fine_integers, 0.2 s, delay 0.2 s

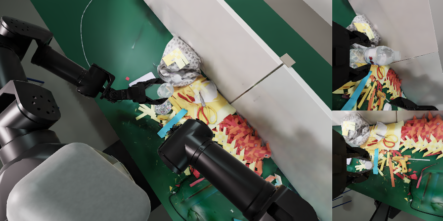R 313 28 181, 8 16 -98, -98 -19 -11, 34. L 400 220 162, 86 -34 -38, -47 -82 -32, 64. Camera 233 -11 940, 14 19 -97, 81 -58 0
31315,2754,18109,-23018,18799,589,3351,40006,22041,16182,24297,-9272,17347,6396

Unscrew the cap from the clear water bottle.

27264,3078,12935,-24070,19311,175,0,39574,28321,16046,25193,-7024,17912,2286
